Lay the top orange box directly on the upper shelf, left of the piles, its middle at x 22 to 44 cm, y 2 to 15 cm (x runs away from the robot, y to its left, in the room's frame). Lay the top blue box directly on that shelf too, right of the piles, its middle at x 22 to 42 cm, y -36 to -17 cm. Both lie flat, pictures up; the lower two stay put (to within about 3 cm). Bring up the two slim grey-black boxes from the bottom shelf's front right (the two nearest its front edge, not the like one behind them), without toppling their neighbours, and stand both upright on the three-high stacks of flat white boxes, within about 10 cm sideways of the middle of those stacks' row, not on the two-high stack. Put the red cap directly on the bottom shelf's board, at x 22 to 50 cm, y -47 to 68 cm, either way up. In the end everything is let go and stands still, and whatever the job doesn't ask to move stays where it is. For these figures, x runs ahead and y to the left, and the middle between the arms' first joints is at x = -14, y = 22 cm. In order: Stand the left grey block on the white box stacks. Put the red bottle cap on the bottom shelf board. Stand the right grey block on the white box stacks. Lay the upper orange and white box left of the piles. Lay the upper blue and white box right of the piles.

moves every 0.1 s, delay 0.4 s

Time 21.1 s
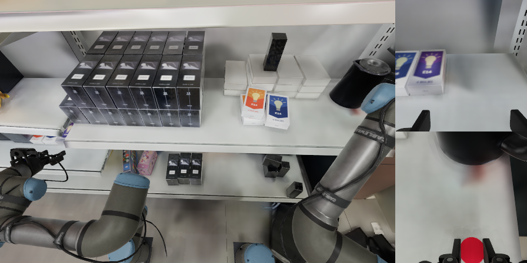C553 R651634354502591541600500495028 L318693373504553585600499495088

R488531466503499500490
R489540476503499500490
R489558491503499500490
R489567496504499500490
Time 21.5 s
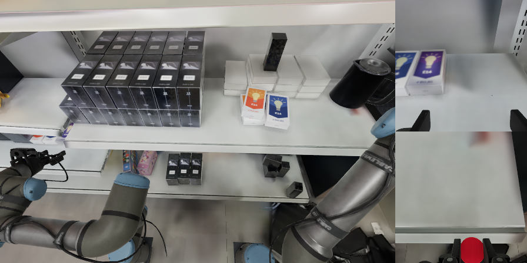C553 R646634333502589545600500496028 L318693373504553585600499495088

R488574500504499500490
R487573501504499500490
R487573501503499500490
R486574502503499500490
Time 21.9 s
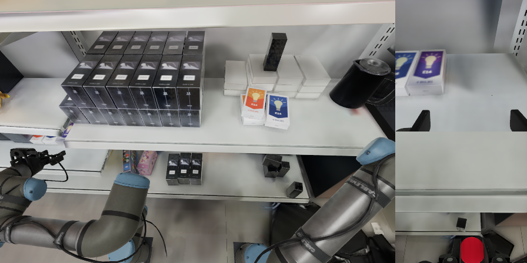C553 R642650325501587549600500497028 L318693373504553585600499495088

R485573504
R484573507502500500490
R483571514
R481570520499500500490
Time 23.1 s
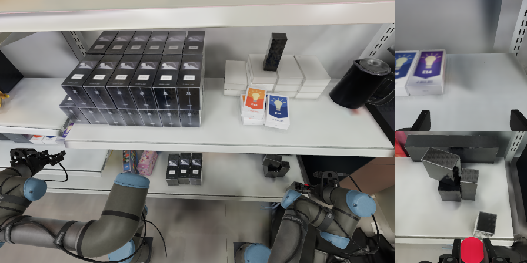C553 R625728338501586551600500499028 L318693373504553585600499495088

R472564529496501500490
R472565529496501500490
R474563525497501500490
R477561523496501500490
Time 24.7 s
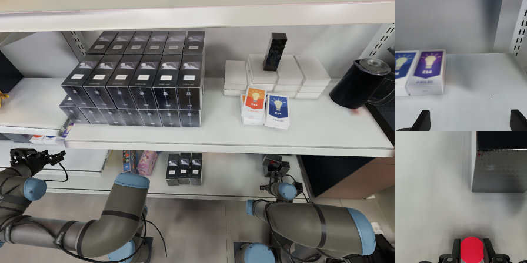C553 R602796362502591541600500496028 L318693373504553585600499495088

R500499500500501500540
R499499499500500500540
R499493497500500500538
R499488494499500500525
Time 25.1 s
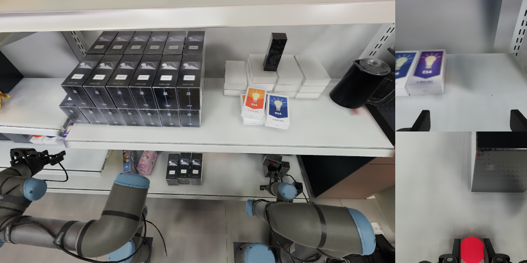C553 R602796362502591541600500495032 L318693373504553585600499495088

R503475483503501500513
R506468473506501500500
R518464458515503499500
R528466451520505499500
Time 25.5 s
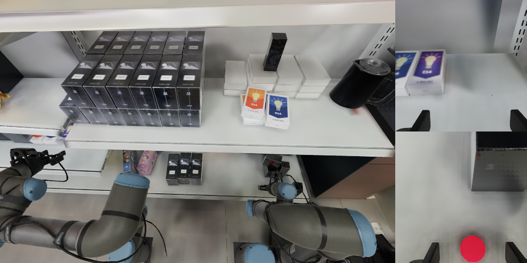C553 R602794362502591541600500495081 L318693373504553585600499495088

R537471455523506498500
R539475465523506498500
R540480478522506496500
R541482482522506496500
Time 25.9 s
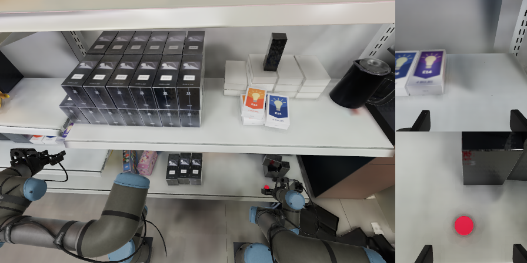C553 R606783351503586551600500493088 L318693373504553585600499495088

R536485489519506496500
R532487490517505497500
R524490493513504497500
R520492494511503497500
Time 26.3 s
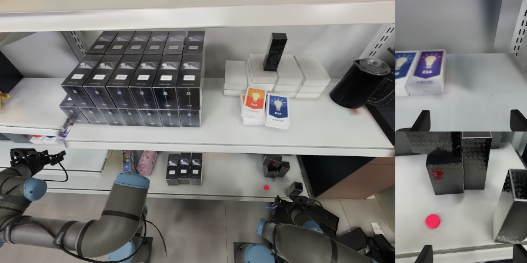C553 R620774340510568573599500486088 L318693373504553585600499495088

R513495496507502498500
R509497497505502499500
R504499498
hold
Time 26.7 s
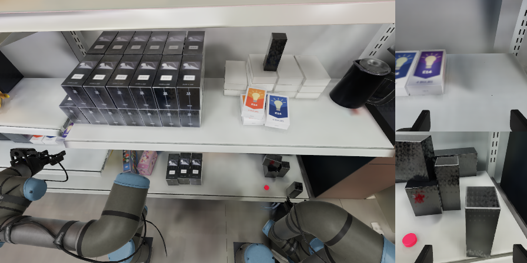C553 R631769336517551584598500480088 L318693373504553585600499495088

hold
hold
hold
R502501505500500500491
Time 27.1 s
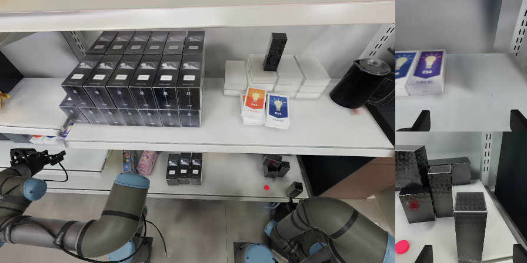C553 R634768336519546587598500478088 L318693373504553585600499495088

R503502510501500500491
R505504522501500500491
R506506529
R507512533501500500500
R507516530502500500500
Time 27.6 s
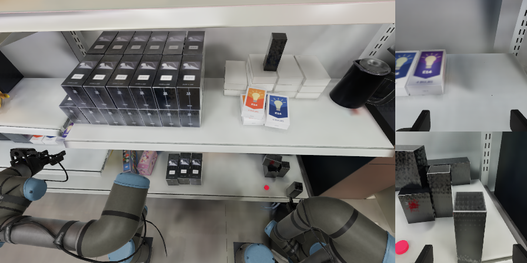C553 R634768336520545587598500478083 L318693373504553585600499495088

R506519525
R505516522502500500500
R503512514
R502507509
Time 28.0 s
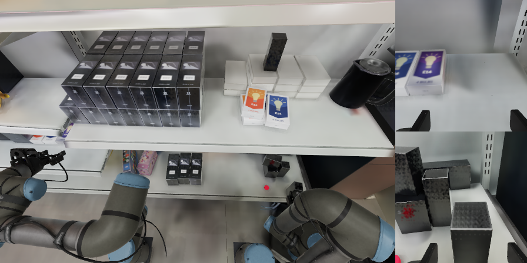C553 R636771346520544588598500478078 L318693373504553585600499495088

R501503503500500499460
R500501502500500499460
R499501501500500500460
R499501501500500500460
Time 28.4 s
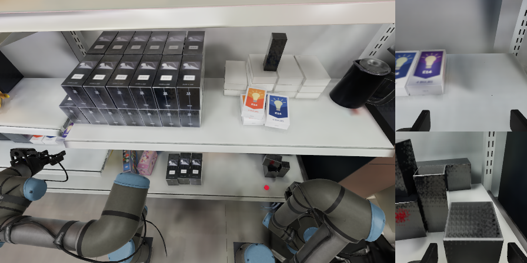C553 R638777353520542588598500478078 L318693373504553585600499495088

R500501501500500500460
R500500501500500500460
R500493500499500500460
R499486499499500500460
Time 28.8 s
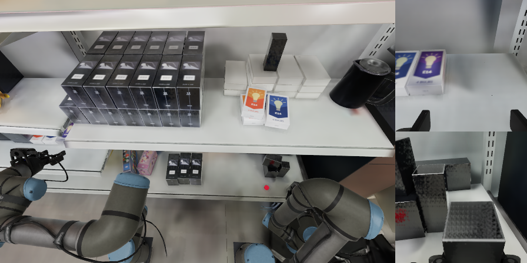C553 R638777354520542588597500478043 L318693373504553585600499495088

R499479499
R499478499
R500485500
R500493500
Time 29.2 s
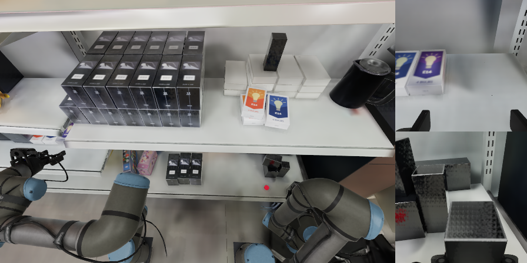C553 R638776354520542588597500478041 L318693373504553585600499495088

hold
hold
R500495498501499500490
R500490497500498500490
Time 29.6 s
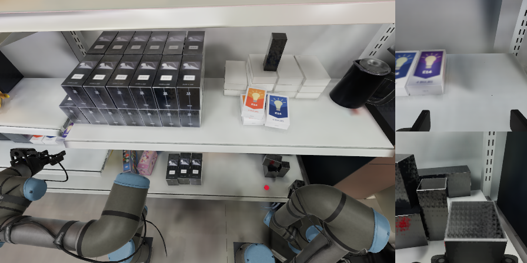C553 R638770353520543588597500478041 L318693373504553585600499495088

R500476492500496500490
R500465489500494500490
R500451483501491500490
R499446482501490500490
R499440480500489499490
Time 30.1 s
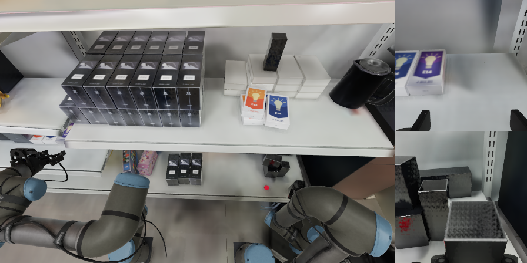C553 R638768353519543588598500479041 L318693373504553585600499495088

R498442481500490499490
R498441480500490499490
R497443481501491500490
R497442481500491500490
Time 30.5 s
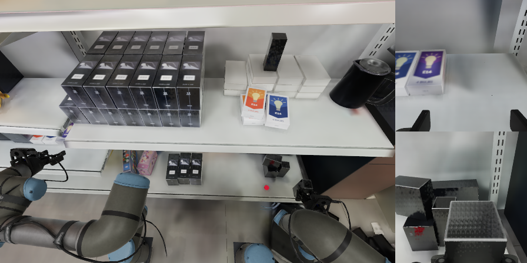C553 R637751347509543590600501490041 L318693373504553585600499495088

R496442481500491500490
R495441481500491499490
R495441481501492499490
R494439482501493500490
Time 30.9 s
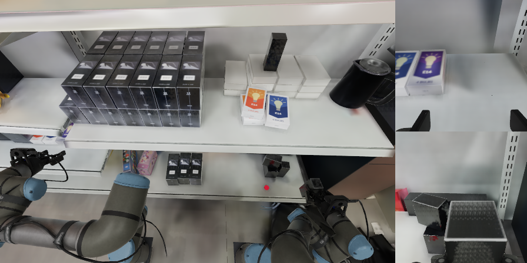C553 R637731340498543590600500503041 L318693373504553585600499495088

R494438481500493500490
R492435482500493500490
R491432482500494499490
R489430483501495500490
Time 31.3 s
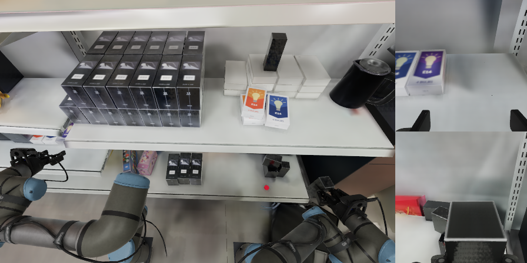C553 R635710333488543590599500513041 L318693373504553585600499495088

R489429484500496499490
R488429487
R487428489500498499490
R486429492
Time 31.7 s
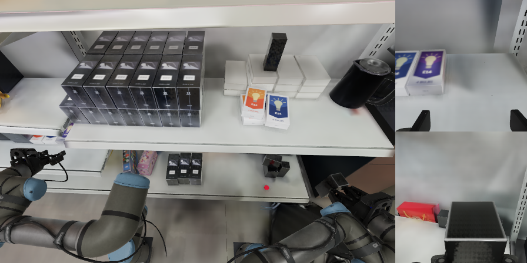C553 R632686327480542588598501521041 L318693373504553585600499495088

R486428495500501500490
R485429499
R483430501499504500490
R482432506499504500490
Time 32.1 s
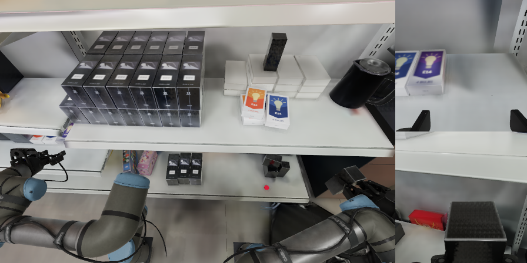C553 R628661322478543588597500525041 L318693373504553585600499495088

R482436510499505500490
R484444523499504500490
R485452532500504500490
R486461549500504500490
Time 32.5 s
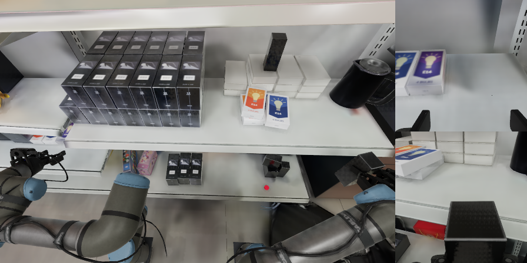C553 R623635321480543588598500522041 L318693373504553585600499495088

R485466558501504500490
R485471566501504500490
R485473567502505501490
R485475567502506501490
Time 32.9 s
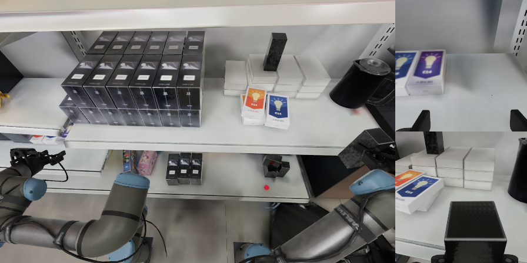C553 R617615330485544589599500516041 L318693373504553585600499495088

R484476568502507501490
R484477567502508500490
R484477568502508500490
R484478568503509500490
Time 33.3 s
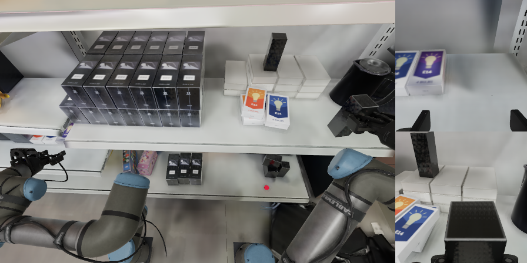C553 R611604353490542590599500511041 L318693373504553585600499495088

R483479569503509500490
R483484568503509500490
R483487567502509500490
R485494560501509500490
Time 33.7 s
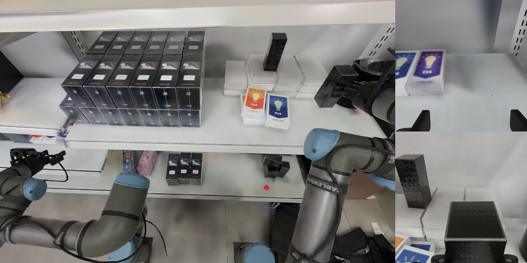C553 R605596377499540592600500501041 L318693373504553585600499495088

R486498554500508500490
R489503543497507500490
R490504537495506501490
R493509523495504501490
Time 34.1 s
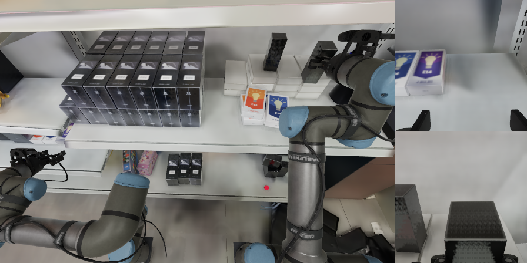C553 R599590401510537592599500489041 L318693373504553585600499495088

R496514514497502501490
R498514504
R499509501
R499504499
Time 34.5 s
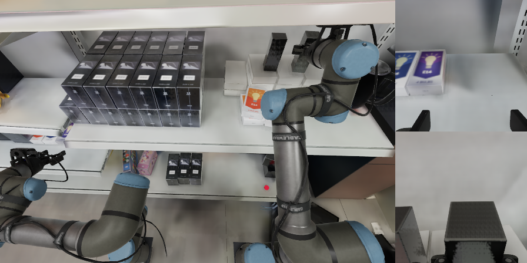C553 R595591417518540590598500481041 L318693373504553585600499495088

hold
hold
hold
R499499499500500500534
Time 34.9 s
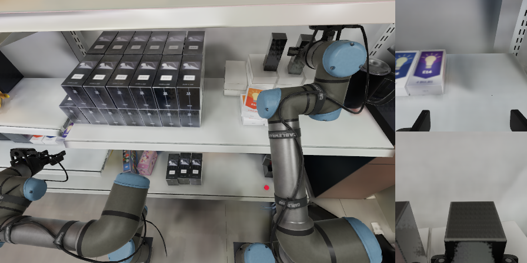C553 R594596419519542589598500480041 L318693373504553585600499495088

R499499499500500500534
R500500499500500500534
R500500499500500500525
R499500494500500500512
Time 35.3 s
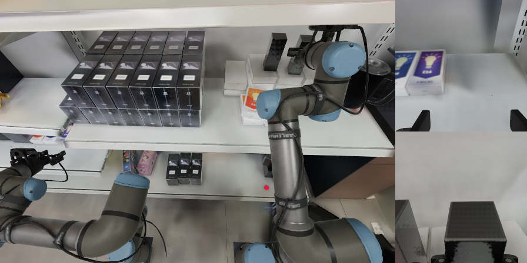C553 R594596419519542589598500480041 L318693373504553585600499495088

R498500489
R494499476
R492499468
R482504460497501501514
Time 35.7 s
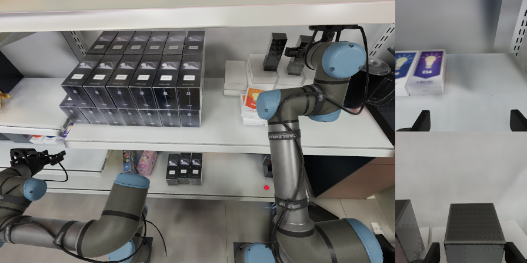C553 R594596419519542589598500480074 L318693373504553585600499495088

R474509458494501502514
R459518458489502503513
R452524460486502503500
R446529464484503504500
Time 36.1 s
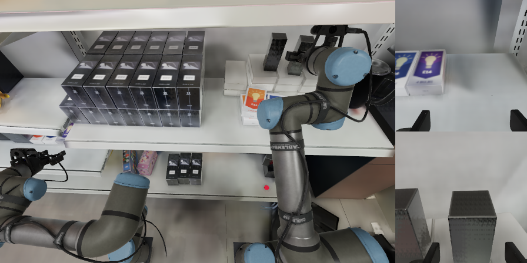C553 R592595410519543589598500479075 L318693373504553585600499495088

R446529466484503505500
R448530470484503505500
R450530473485503504500
R458529482487503503500
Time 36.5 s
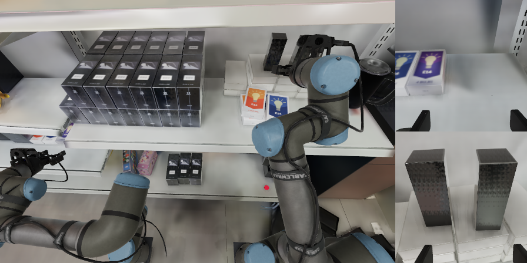C553 R578602395519555581597500477088 L318693373504553585600499495088

R464528488488503503500
R477526498491502503500
R484524503493501502500
R494518507497500501500
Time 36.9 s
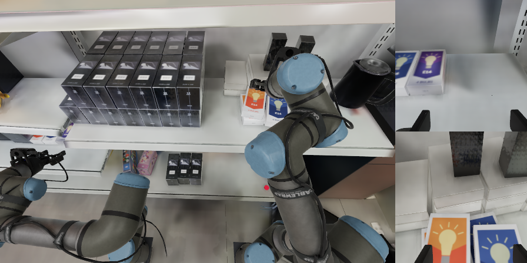C553 R560613384519571568596500473088 L318693373504553585600499495088

R499512506
R502506504
R501502501
hold
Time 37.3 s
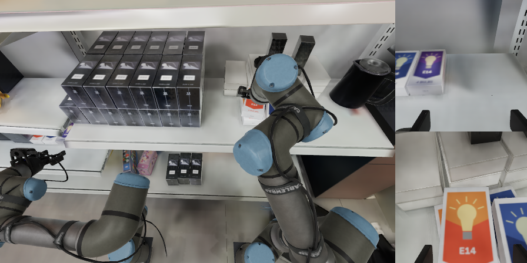C553 R551622382518578560596500471088 L318693373504553585600499495088

hold
R501502504499500498500
R502503508498500496500
R506508518497500490500
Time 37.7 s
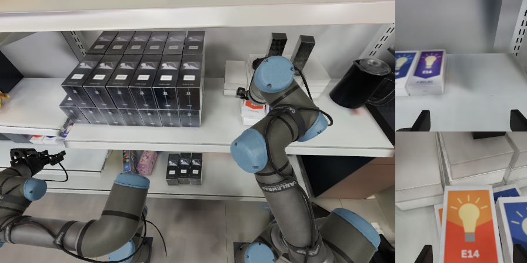C553 R551624384518579559596500471088 L318693373504553585600499495088

R508511524496500486500
R509513528495500485500
R508512526495500486500
R507512519497500490500
R505512513498500493500
R503511506499500497500
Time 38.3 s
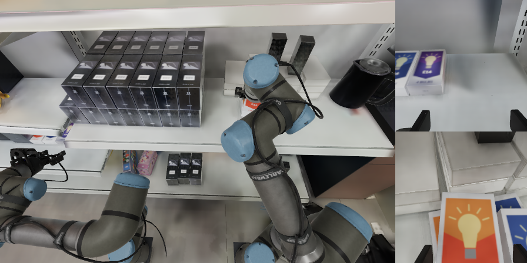C553 R553627390528578556595487471088 L318693373504553585600499495088

R501509503
R497506501
R494502500
R491500500
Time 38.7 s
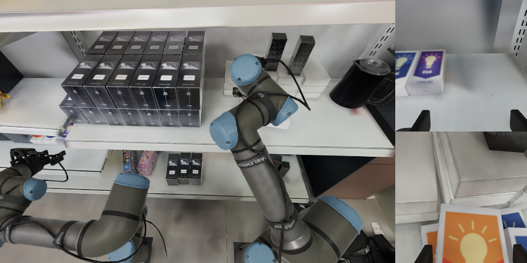C553 R555631396537576553593475472088 L318693373504553585600499495088

R490501500
R490501500
R491501499
R495501500
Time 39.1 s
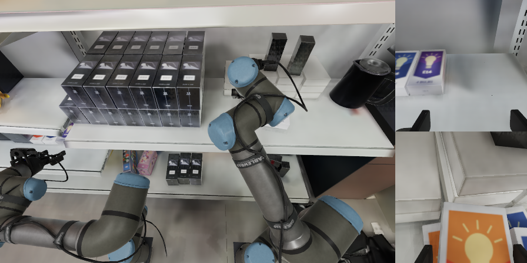C553 R554633397537576553592474472088 L318693373504553585600499495088

R498501500
hold
hold
hold
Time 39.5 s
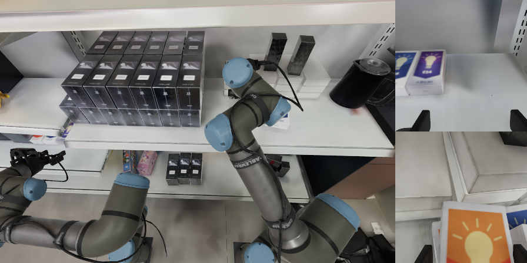C553 R551633396537576553592474472088 L318693373504553585600499495088

hold
R499501499501500502500
R499501497501500505500
R499502493503500511500
R500503490504499515500
R500504489505499515500
R500502490505499513500
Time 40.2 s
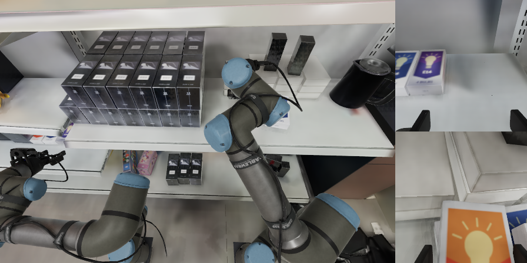C553 R551633396536576554593475472088 L318693373504553585600499495088

R499501494503500508500
R500500496502500506500
R500500499501500502460
R501500499501500501460
